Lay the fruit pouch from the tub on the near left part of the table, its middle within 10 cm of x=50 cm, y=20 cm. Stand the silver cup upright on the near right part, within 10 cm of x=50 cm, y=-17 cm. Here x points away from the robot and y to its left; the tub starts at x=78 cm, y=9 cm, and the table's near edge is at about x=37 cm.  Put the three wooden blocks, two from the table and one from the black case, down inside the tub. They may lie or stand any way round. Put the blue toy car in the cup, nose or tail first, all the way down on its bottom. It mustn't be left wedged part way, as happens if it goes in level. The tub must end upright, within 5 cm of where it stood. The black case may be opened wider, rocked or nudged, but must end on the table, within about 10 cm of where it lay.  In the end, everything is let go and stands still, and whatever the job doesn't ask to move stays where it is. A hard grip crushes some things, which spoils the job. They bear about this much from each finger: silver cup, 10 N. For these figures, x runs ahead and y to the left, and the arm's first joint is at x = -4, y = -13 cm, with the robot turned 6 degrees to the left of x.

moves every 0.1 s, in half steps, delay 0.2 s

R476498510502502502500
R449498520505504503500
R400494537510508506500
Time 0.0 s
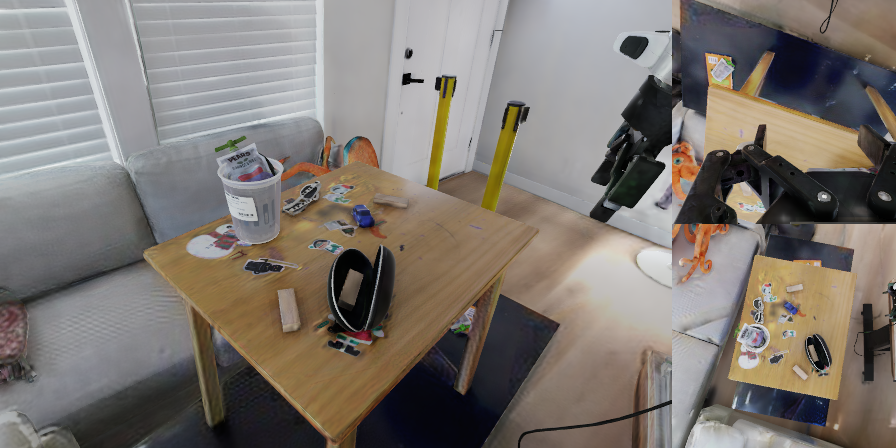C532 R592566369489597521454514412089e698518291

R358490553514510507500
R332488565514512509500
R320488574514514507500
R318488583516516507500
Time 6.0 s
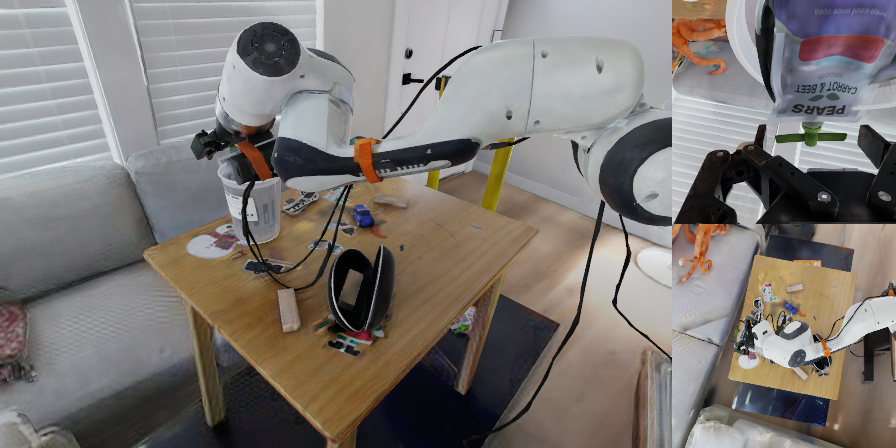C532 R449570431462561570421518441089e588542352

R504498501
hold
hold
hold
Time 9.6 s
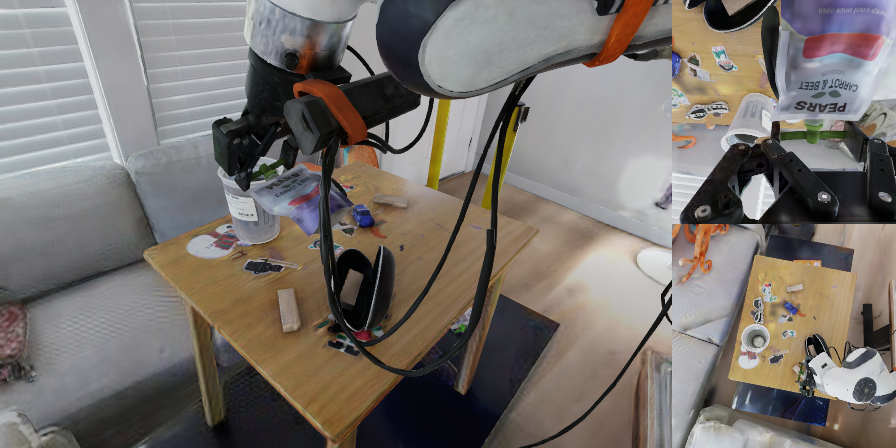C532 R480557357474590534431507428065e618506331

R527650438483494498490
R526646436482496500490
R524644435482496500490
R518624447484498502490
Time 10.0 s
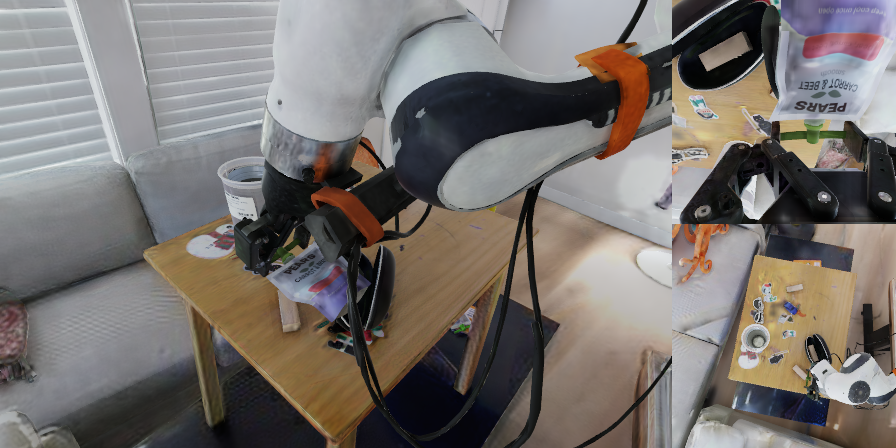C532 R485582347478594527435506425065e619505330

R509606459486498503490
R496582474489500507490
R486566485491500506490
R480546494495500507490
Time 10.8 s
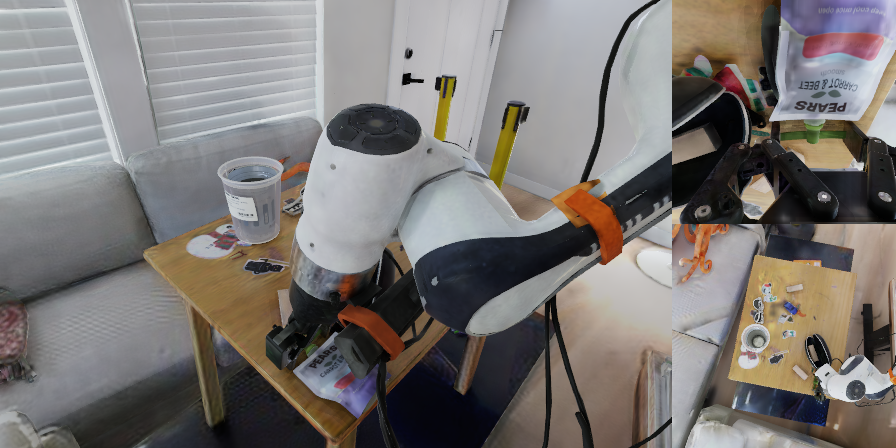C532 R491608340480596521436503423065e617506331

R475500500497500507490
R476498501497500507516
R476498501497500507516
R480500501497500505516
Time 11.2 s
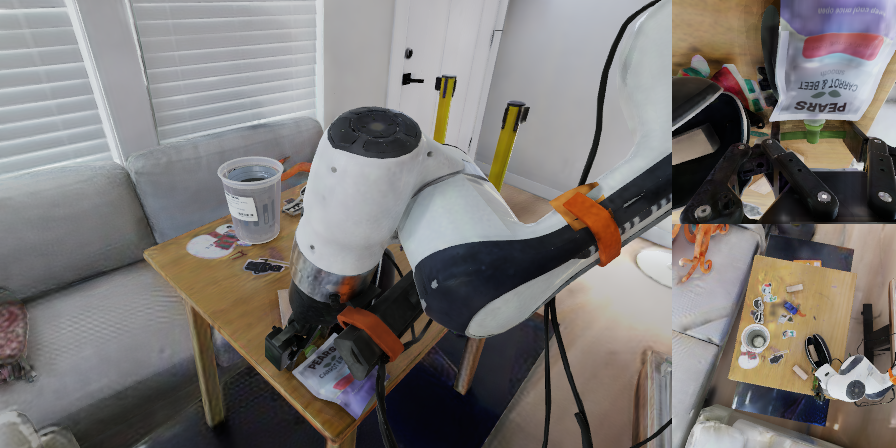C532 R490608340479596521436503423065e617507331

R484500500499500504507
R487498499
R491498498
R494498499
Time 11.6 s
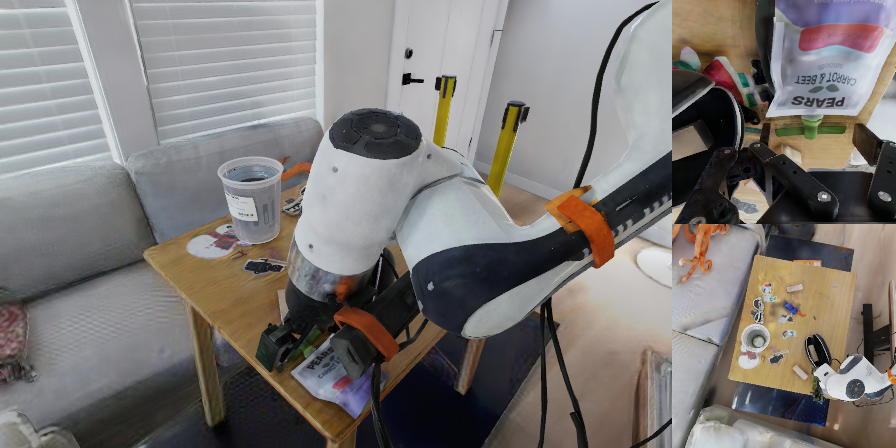C532 R488608340477595520436500423081e616507332

hold
hold
hold
hold
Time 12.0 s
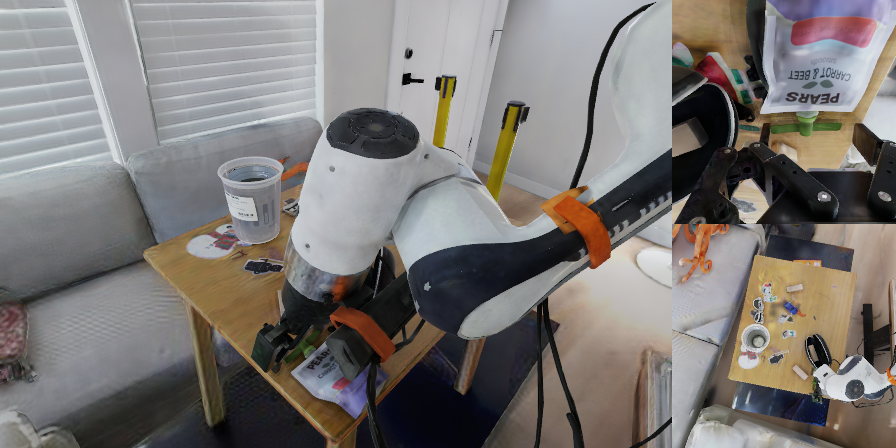C532 R487608340476595520436500423081e616507332

hold
R502478502
R502458502
R498422519
R500392535500496498500
R494374563500492498467
R492366588500488500467
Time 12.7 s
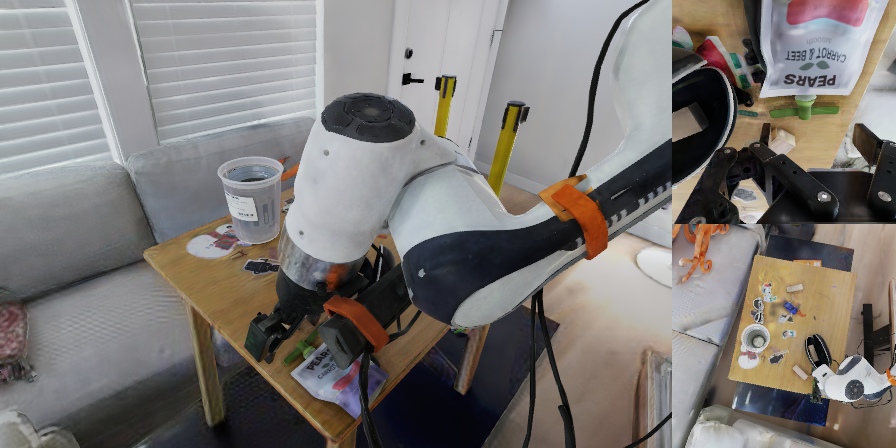C532 R485601342475595521435500424081e616507332

R486378608500486500471
R481392615500484500481
R474412621498484500491
R467428623498482500500
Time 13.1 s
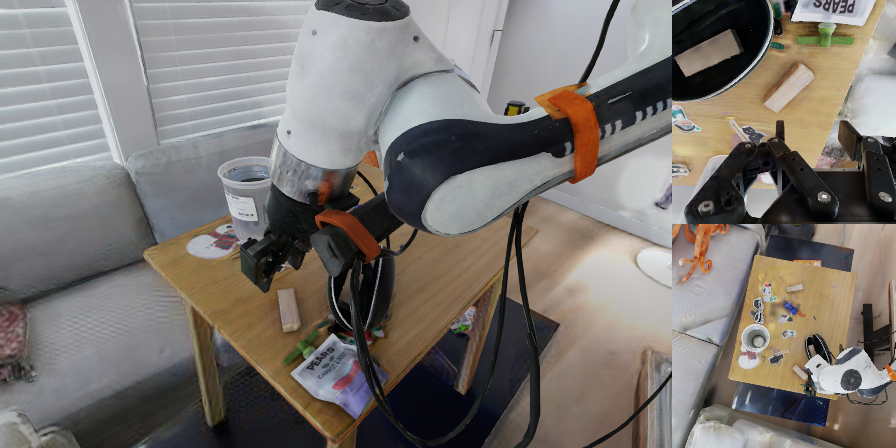C532 R481582357472593522439500421048e618506333

R458448629498480500500
R451464636498480500500
R444474642497478503500
R441478645497478503500
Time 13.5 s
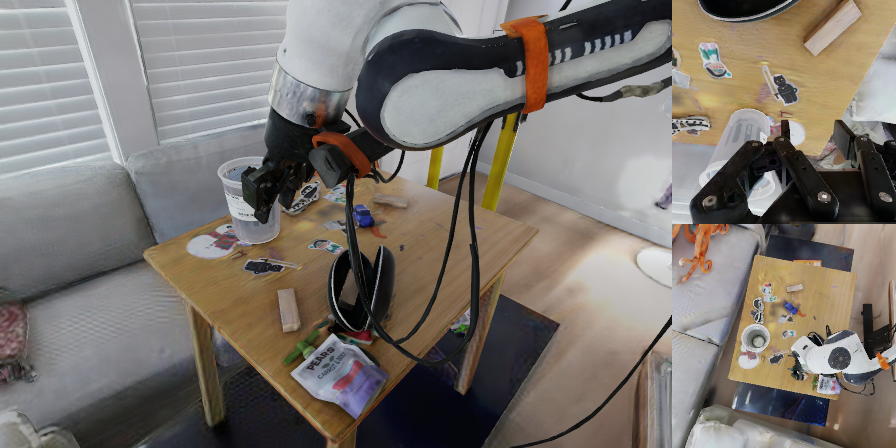C532 R477571378468592523444501417049e615509339

R441482645497478505500
R439482643497478505500
R446486615495480505500
R455488588495484503500
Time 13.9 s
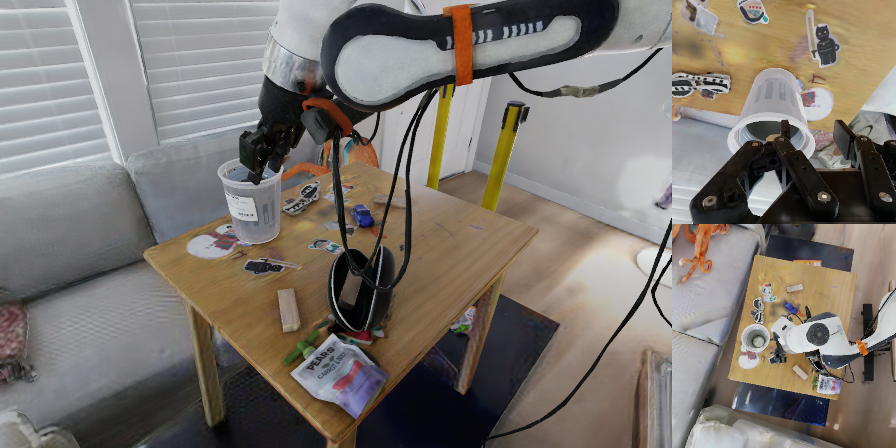C532 R470568401465591523450503413049e607517348

R468492548495488503500
R478492521494490501500
R488490503494492501500
R494490493494492501500
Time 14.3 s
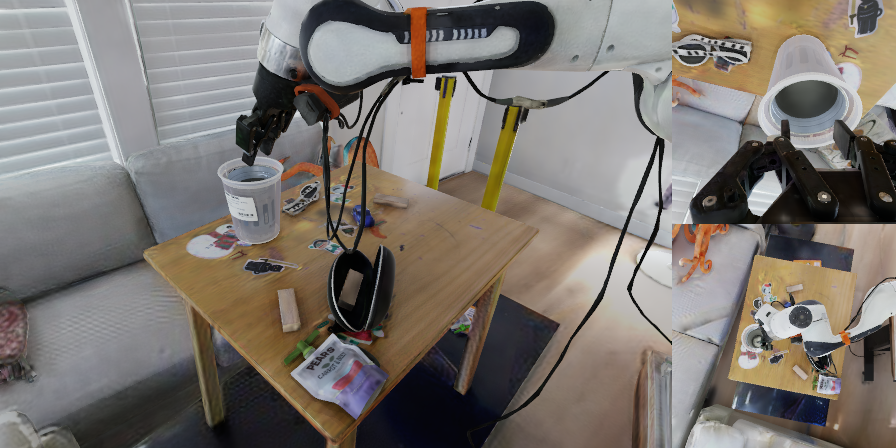C532 R465568413463590522454502411049e601525354

R498490490494492501500
R500492490494492499500
R501496494496494499500
hold
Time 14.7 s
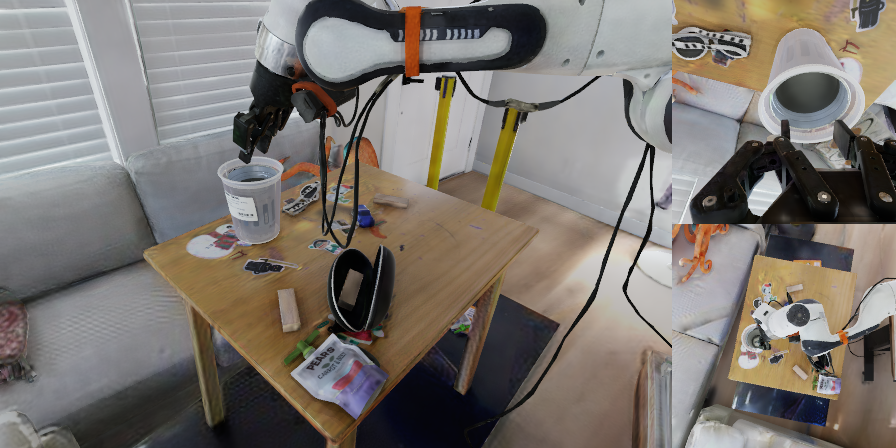C532 R464567412462590520455501410049e599527355

hold
hold
hold
hold
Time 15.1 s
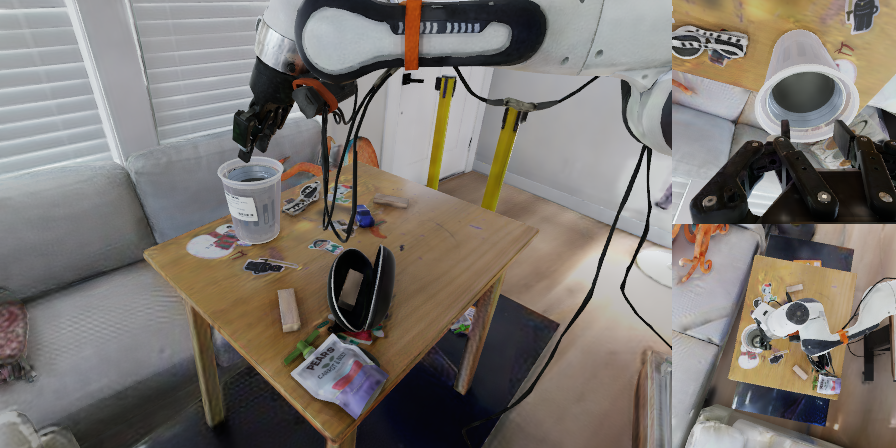C532 R464567412462591518457500410049e599528355

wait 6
R500508500500500498500
R498518500499500496500
R493536504496500493500
R487552507496500491500
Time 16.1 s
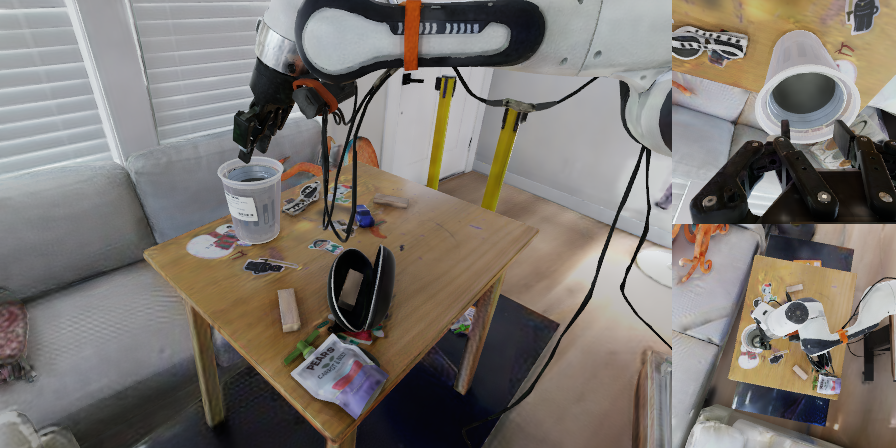C532 R464567412463591518457500410049e598529355

R481556508496500493500
R479554507
R482540504499500496500
R486526501
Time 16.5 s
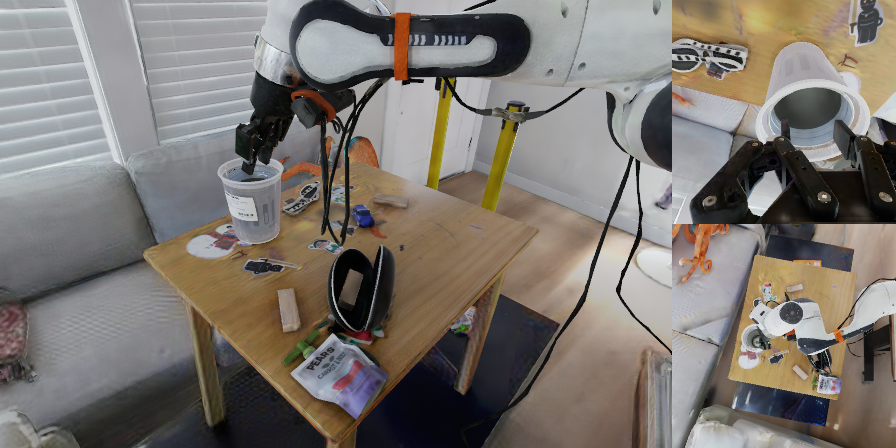C532 R464575413467593514457499410049e596532357

R488510501
R490502500
R492500500
R494500501
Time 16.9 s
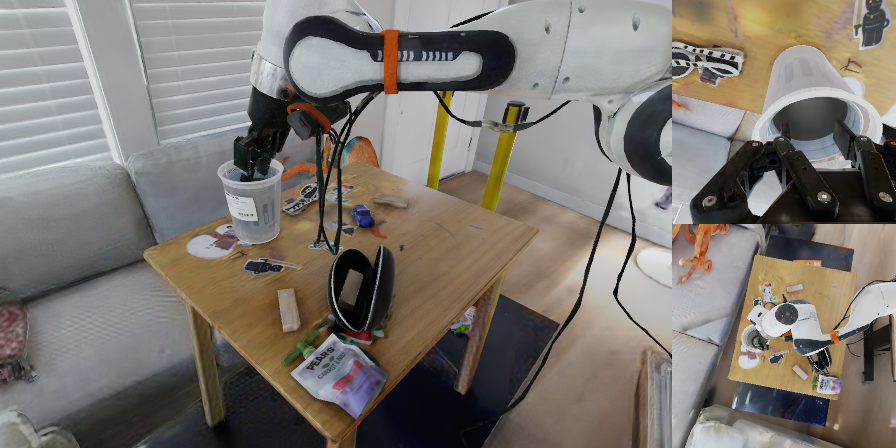C532 R463578413467594513457498410049e594535357

R494500501504502499509
R496502501504502499509
R497502503504502499506
hold
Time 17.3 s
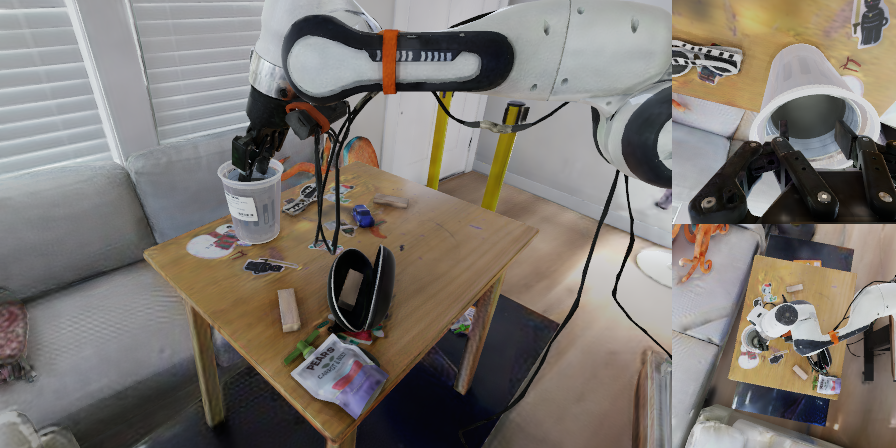C532 R462578413467593514457498410058e594536357

R501500504
R501500504
hold
hold
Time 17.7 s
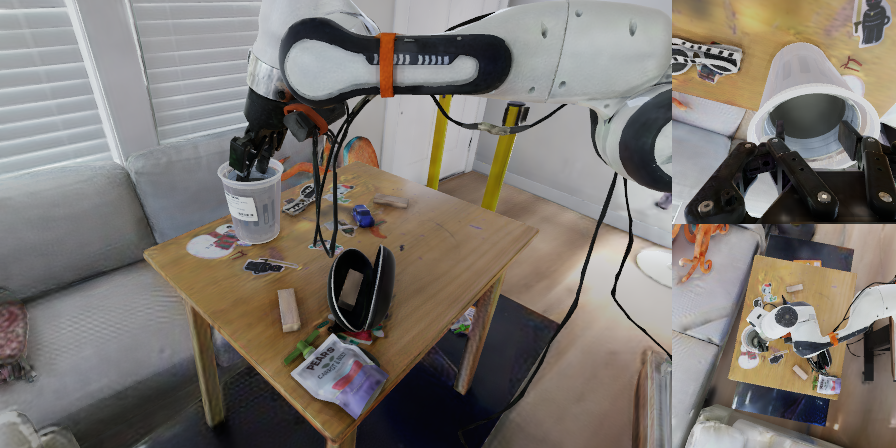C532 R462578413468593515457499410058e593536357

hold
hold
hold
hold
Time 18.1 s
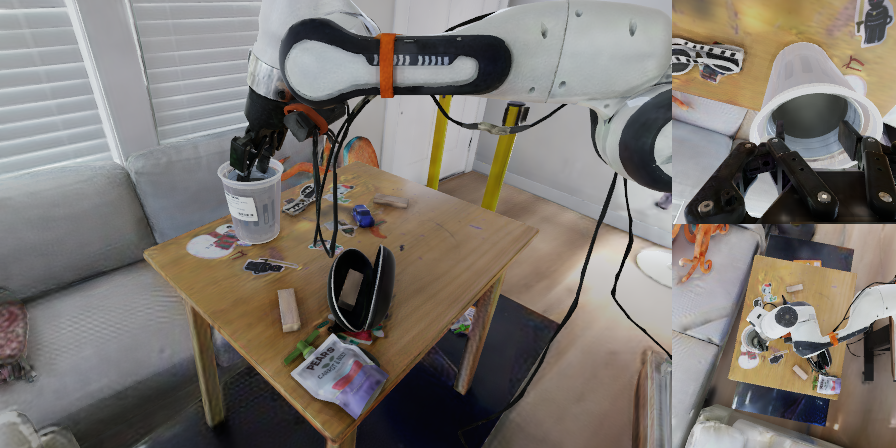C532 R462578413468593515457500410058e593536357

R498504500
R496510501
R496514501
R496518501
R494518501
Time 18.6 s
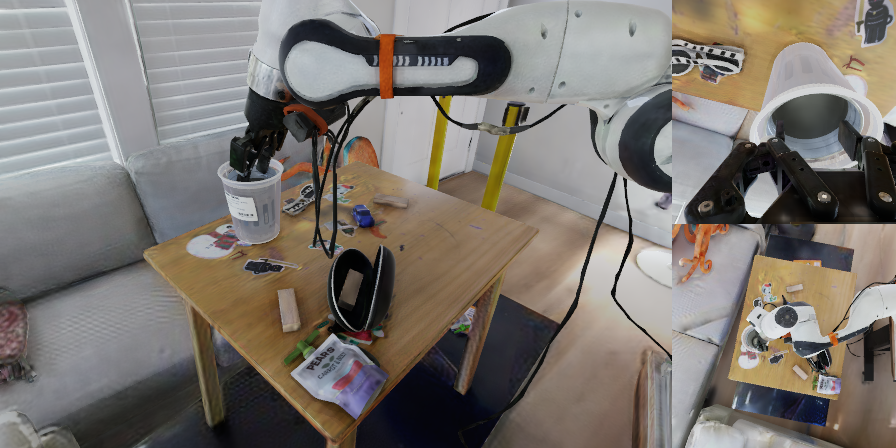C532 R462579413468594515456500410058e593536357

R494518501
R494518501
R496522501
R498524500
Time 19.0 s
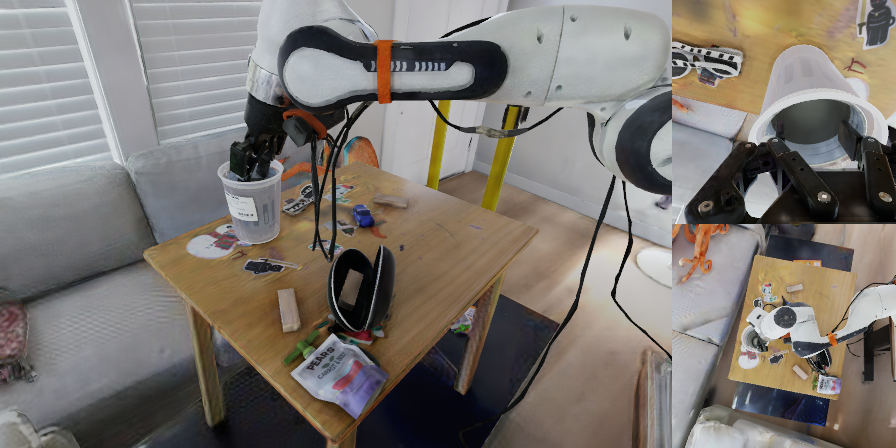C532 R462581413468594515456500410058e593537357

R500526500
R502528500
R504532499
R500500500
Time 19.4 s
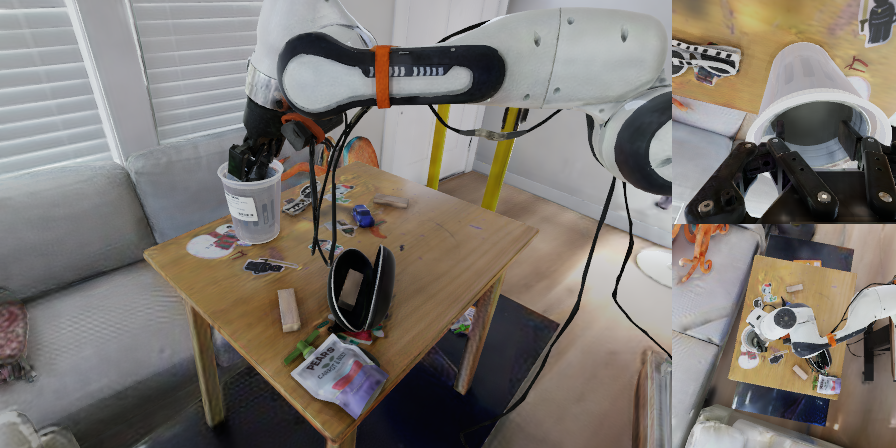C532 R461582413467593516456500410057e593537357

R500500500
hold
hold
hold
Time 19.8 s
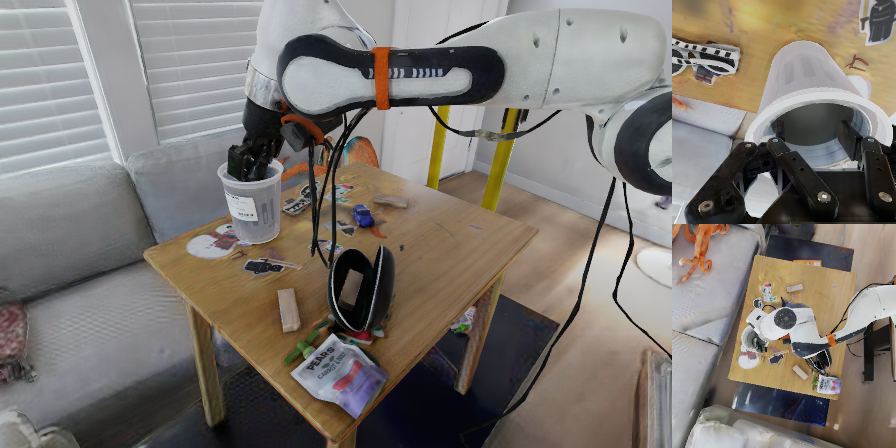C532 R461582413467593516456500410057e592537357

Re502496500
Re502496500
R500492500500500502500e506490499
R500484498501500504500e510484498
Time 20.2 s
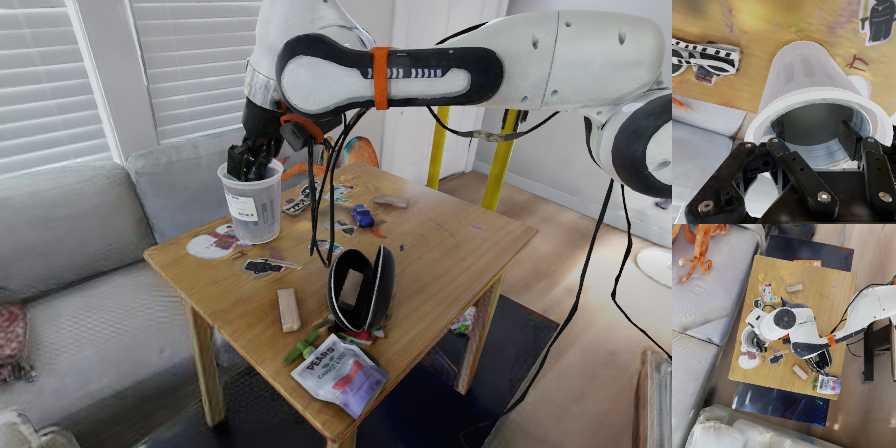C532 R461582414468593516456500410057e592538357

R500458498502500510500
R502434498505500513500
R507408494506500517500
R516390490508500519500
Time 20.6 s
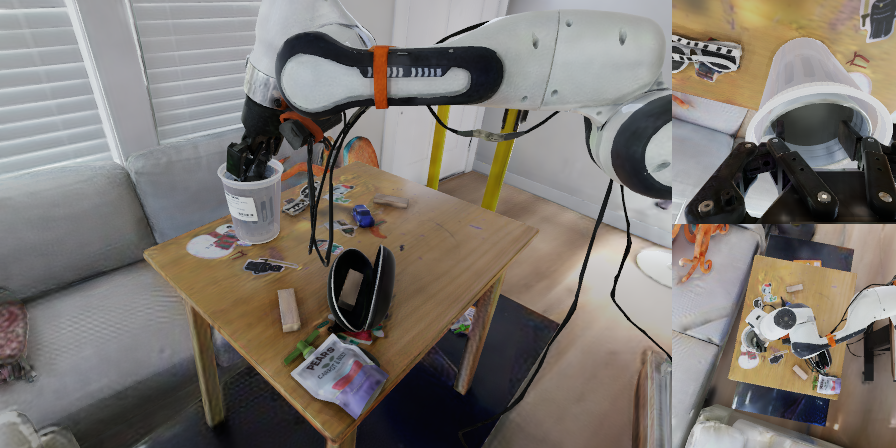C532 R460579414465592517456500410057e593537356

R529380485508500519500
R541376480507500521500
R552376476507498521500
R559378470507498521500
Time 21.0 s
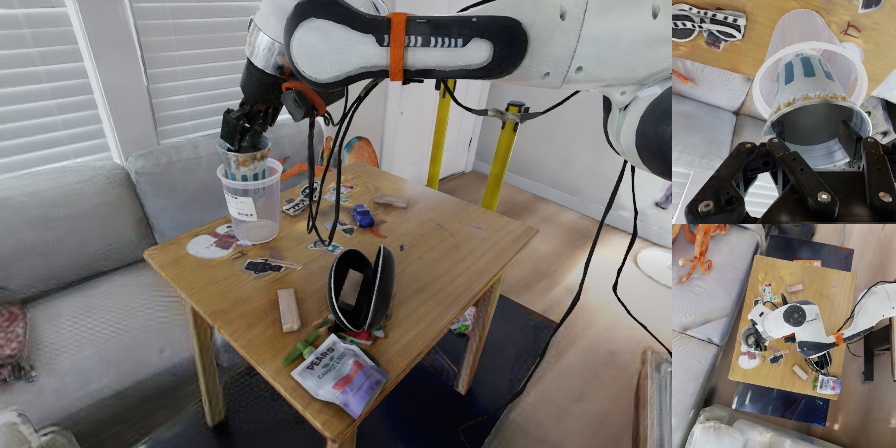C532 R459561414456587523456501410057e597530354

R560402468506498517500
R556426469503498514500
R545464471502498508500
R534492478
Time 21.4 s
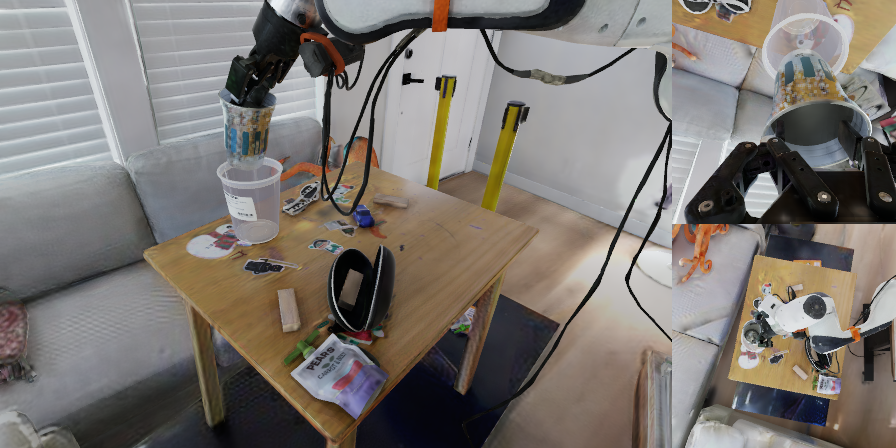C532 R464542412448581526456501410057e605520351

R523508482
R517512486
R513508487
R513504487
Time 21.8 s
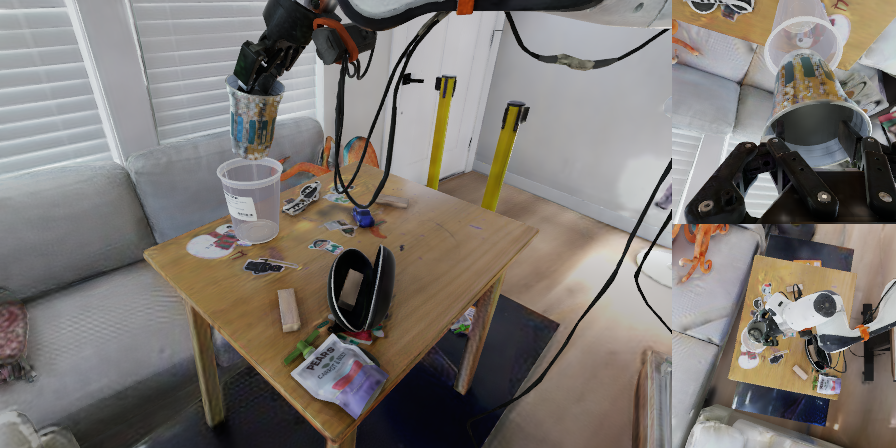C532 R467541411447581527456501410057e610516349

R515506486
R515518486
R510528490
R503530493
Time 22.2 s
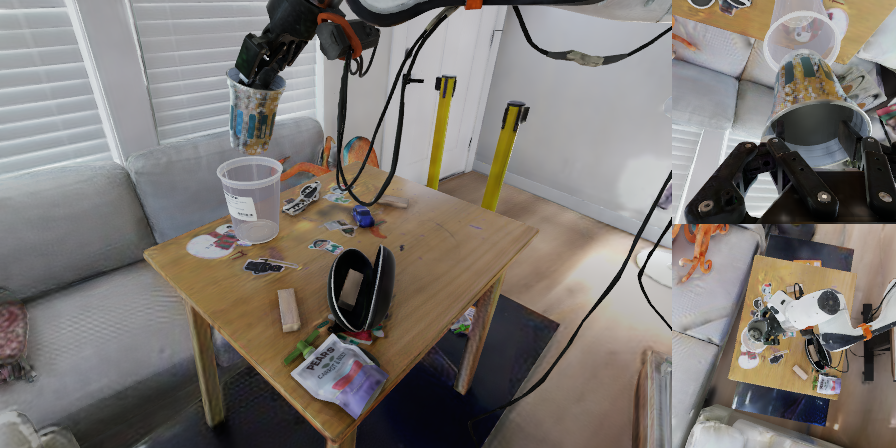C532 R468538411445579527456500410057e612514349

R498524498
R496512501
R497502503
R497496503
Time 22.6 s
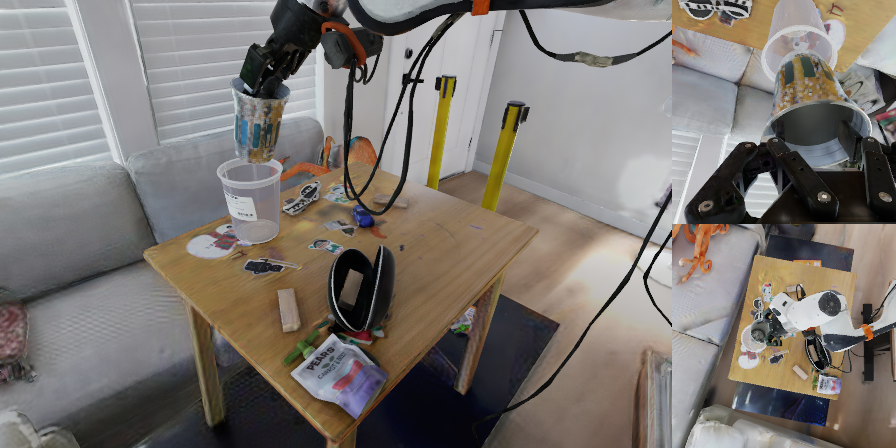C532 R469542409446580526456500410057e613513348

R497496503
R497496503
R496496501
R496496501
R496496501
R496498501
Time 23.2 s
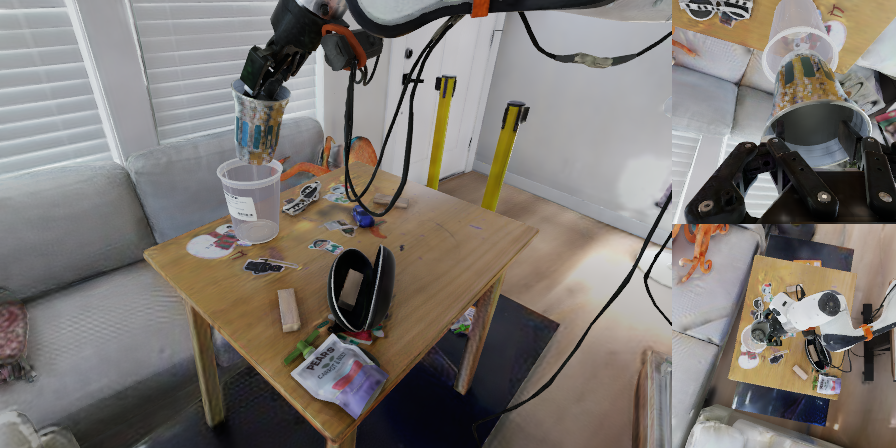C532 R469542410446580526457500410057e613513348

R496500501
R496502501
R496502501
R496502501
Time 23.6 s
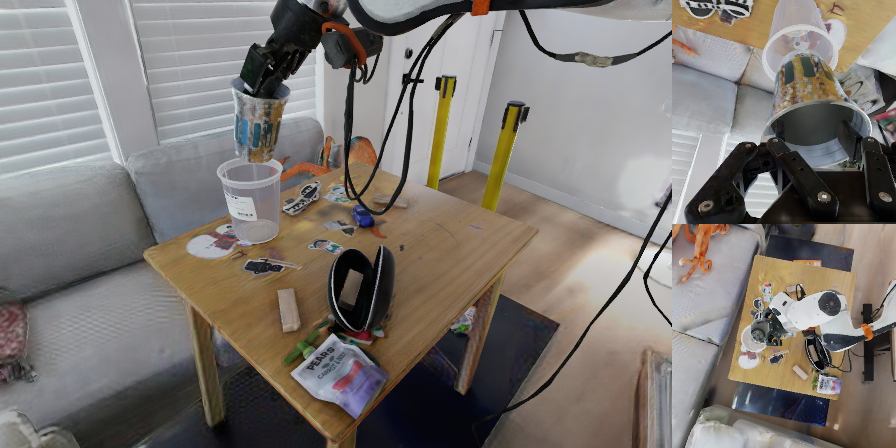C532 R469541410446580526457500410057e613513348

R496502501
R496502499
R498502498
hold
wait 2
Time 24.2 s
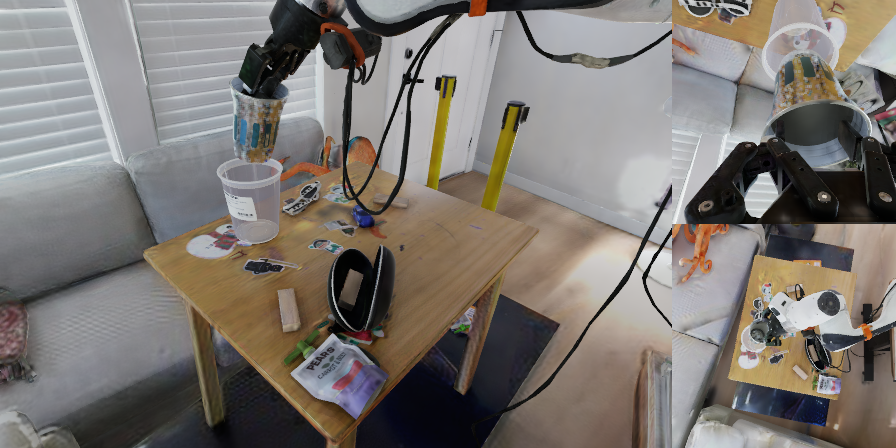C532 R468541410446580526457500410057e613513349

hold
R526502498497502497500
R549506497497504495500
R600508498494508493500
R647512497493512489500
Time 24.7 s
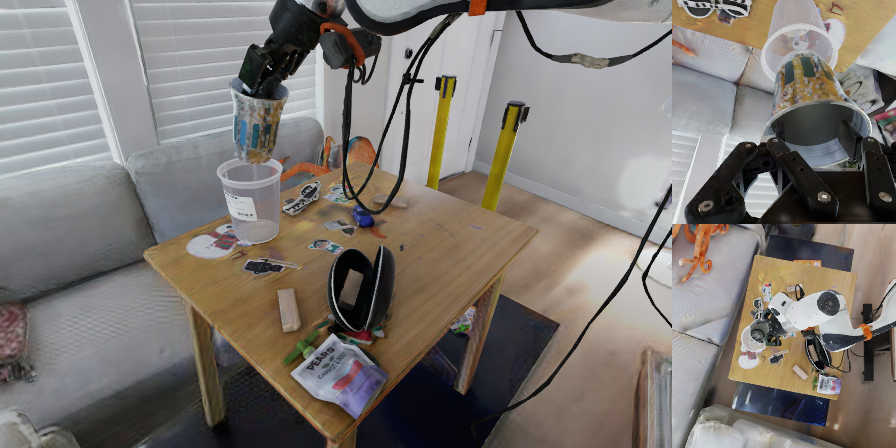C532 R469542410446581525457499410057e614512348

R685516494493516487500
R709522489494518485500
R718532485496520484500
R722540484496520482500
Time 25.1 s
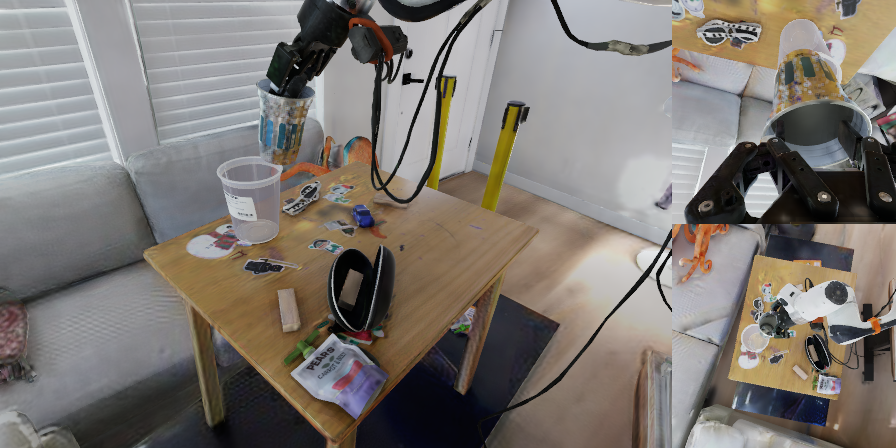C532 R485542411450584523453496412057e624506343

R720550482496520484500
R714556484494520485500
R706570484495518487500
R698580485495518489500
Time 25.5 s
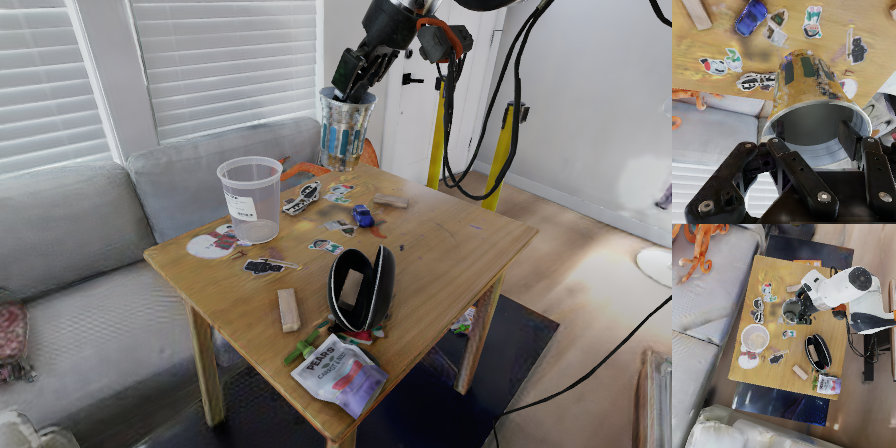C532 R511546410458588523446496416057e639499331

R688594486498518490500
R679604486498518490500
R667612486500516492500
R657616488501516494500
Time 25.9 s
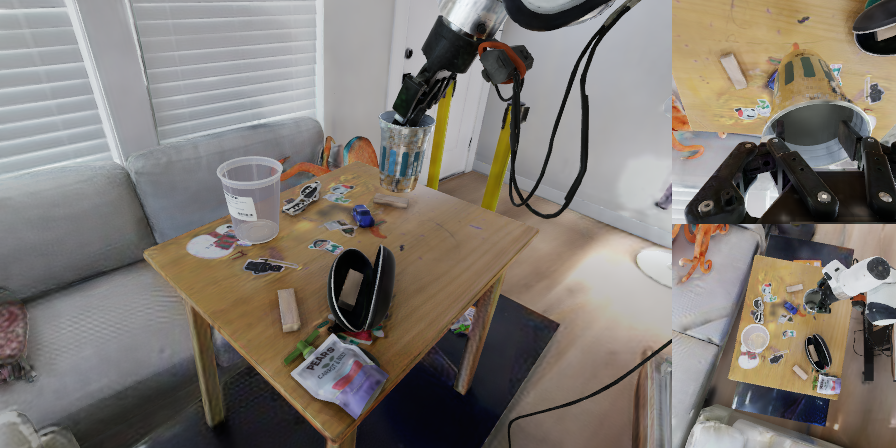C532 R535557409467592522440497420057e650497320

R625612492503514497500
R597604492504510499500
R562584494505508503500
R542566496505506503500
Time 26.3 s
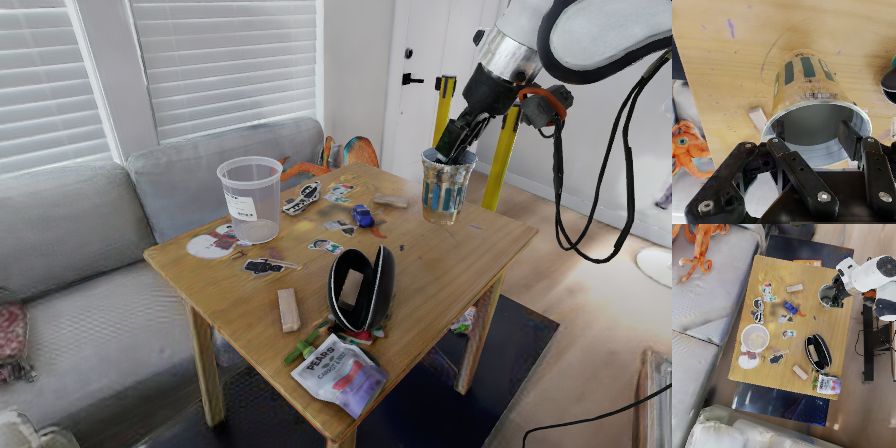C532 R552573408472594522435499424057e656498313

R529544500505504503500
R525528500505504503500
R521516503505504505500
R519510504505504505500
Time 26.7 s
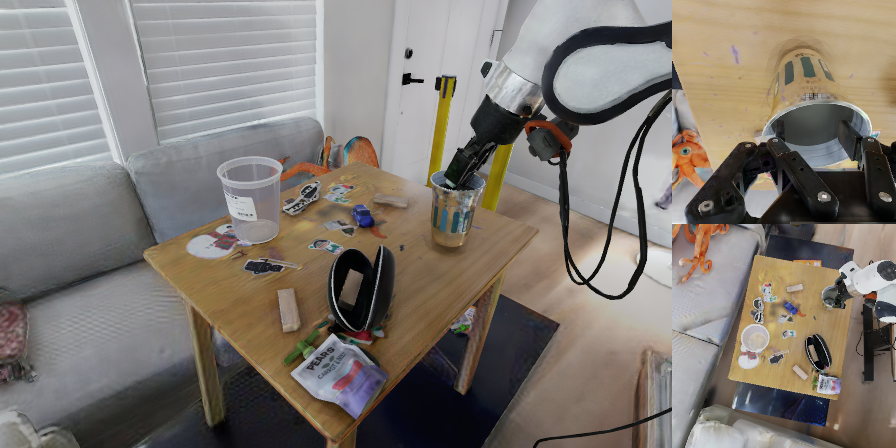C532 R554581407473594522435499424057e657498312

R519506502505504503500
R519506502505504503500
R519504502505504503500
R519504502
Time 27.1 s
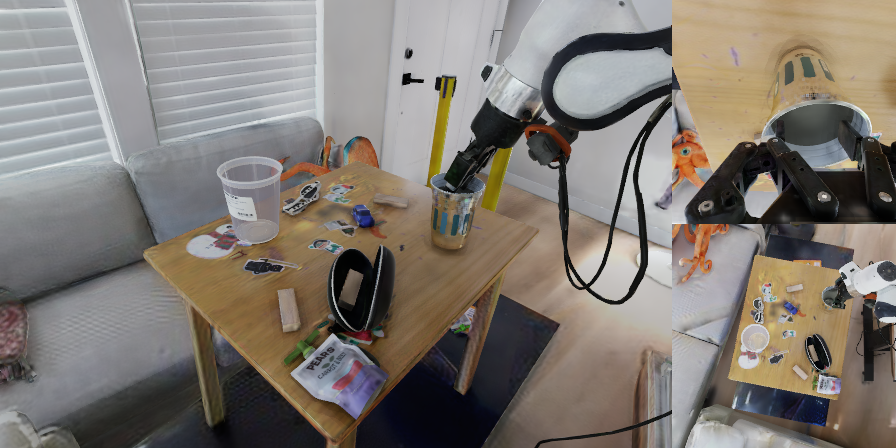C532 R554582407472593522435499424057e658498312

R515502501
R508500500
hold
hold
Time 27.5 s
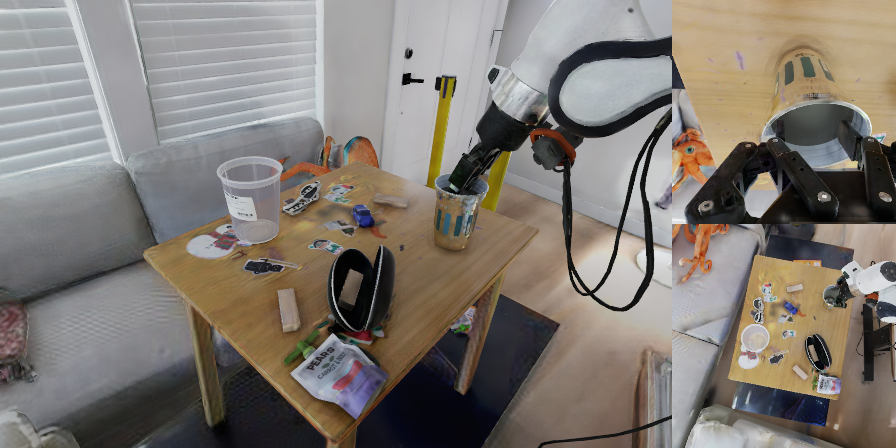C532 R557582407471593525433499425057e659498310

hold
R496500501
R496500501
hold
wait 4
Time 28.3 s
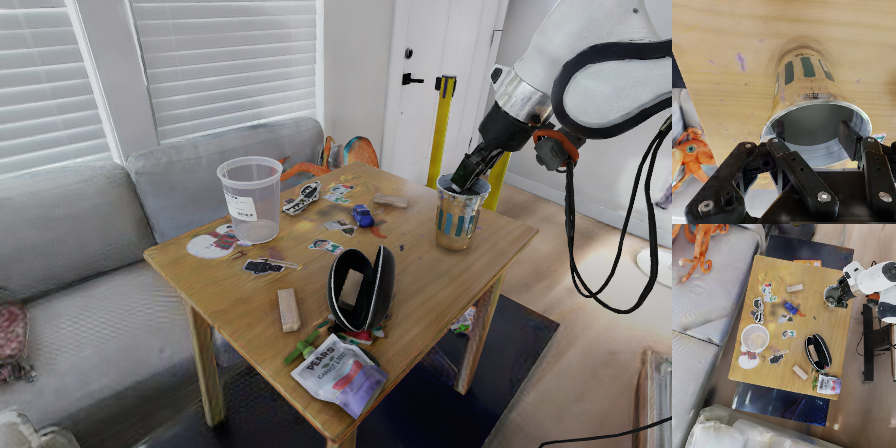C532 R557582407471592525433499425057e659498309

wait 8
R500502500500500500490
R500500500500500500490
R502500500500500500493
hold
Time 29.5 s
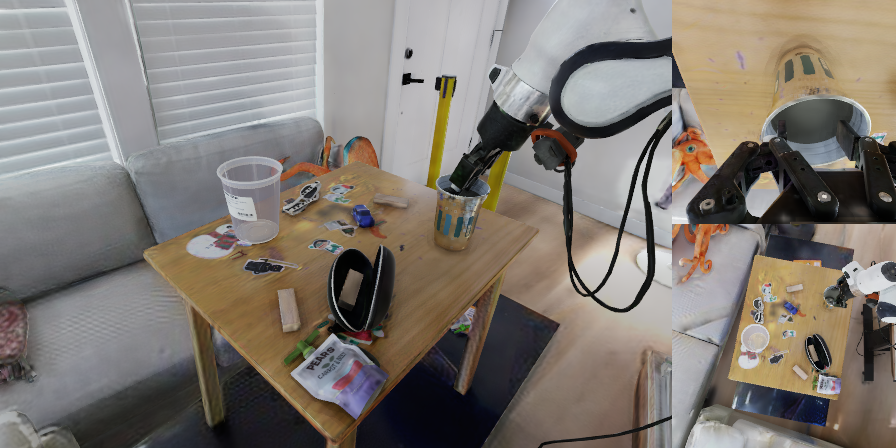C532 R557582407471593525433499425047e659498310

hold
R500500500
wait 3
R500484500
R500466500
R498438498503492497500
R495416497507486494500
R482416500525458482521
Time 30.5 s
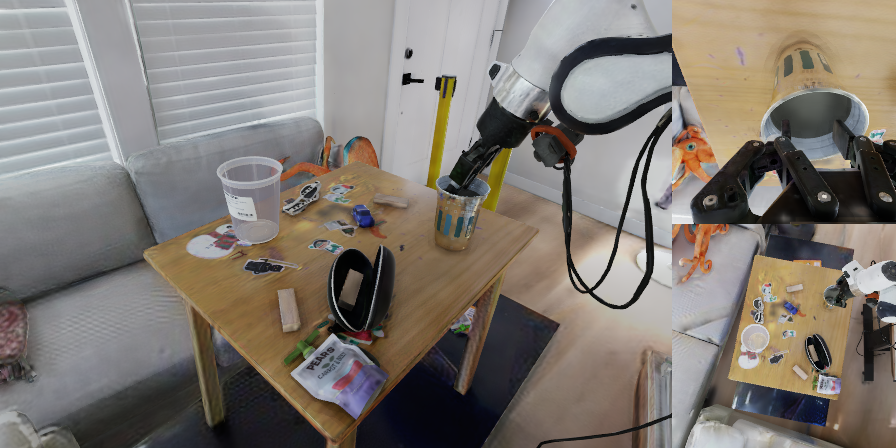C532 R556579408471592525434499425047e659498310

R470422505542432470521
R456442504554412457517
R446458504556404450508
R439474510557402444500
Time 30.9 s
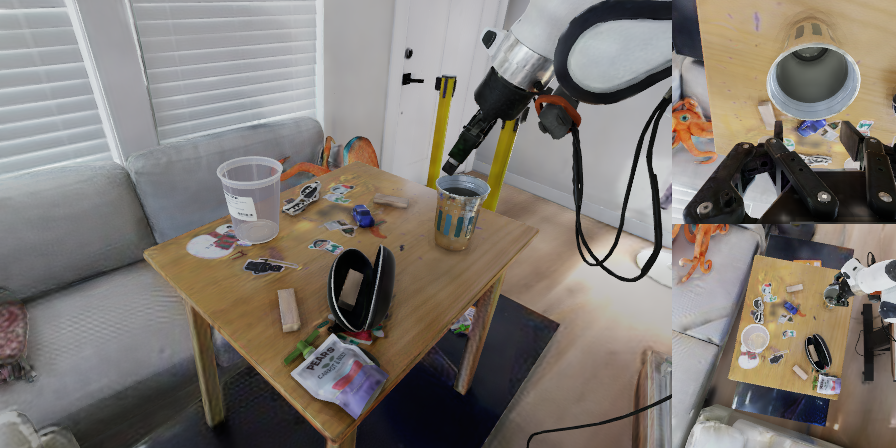C532 R551567409472590533456519412069e658498310

R434484515556400440500
R429492520555400436500
R425496523555402434500
R423500524554404430500
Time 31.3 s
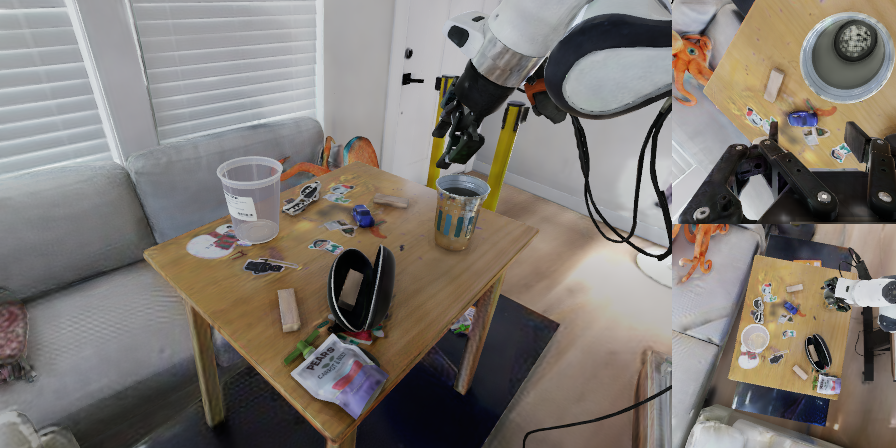C532 R543563410479586547511550414068e655498312

R421502522553406428500
R421520520551410427500
R422536518549414425500
R426568517544420424500
